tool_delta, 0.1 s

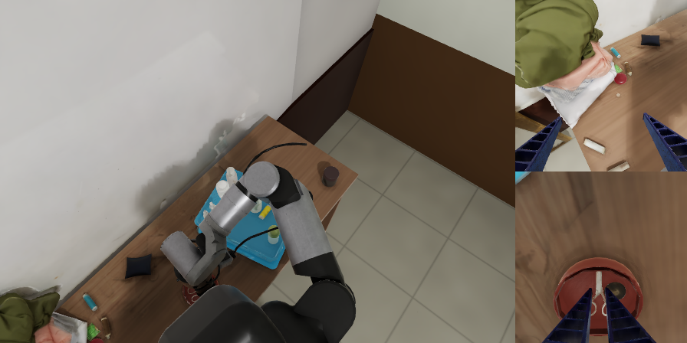R -181 1042 196, 3 100 2, 57 0 -82, 19. L -485 859 -167, -26 59 77, 94 0 33, 103. Camera 1063, -1 87 50, 100 2 0

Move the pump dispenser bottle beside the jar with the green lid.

R500500489500500500501
